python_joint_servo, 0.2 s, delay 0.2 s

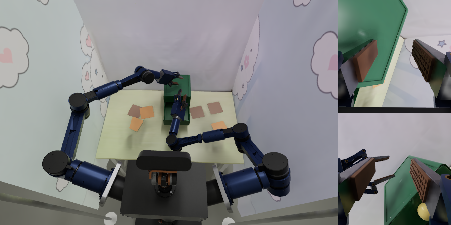R joints 158 -97 73 -17 -104 -15, 558 -71 302, 98 -18 -2, -13 -59 -80, 46. L joints -6 74 -53 -118 33 -73, 677 -47 287, 38 -66 -65, 32 -56 76, 45. Camera -187 -29 1282, 52 3 -85, 4 -100 -1
right.servo_j([2.751, -1.686, 1.273, -0.289, -1.810, -0.260])
right.gripper.move(0.046)
left.servo_j([-0.106, 1.291, -0.918, -2.056, 0.572, -1.269])
left.gripper.move(0.045)

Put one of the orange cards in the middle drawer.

right.servo_j([2.760, -1.647, 1.175, 0.033, -1.808, 0.068])
right.gripper.move(0.045)
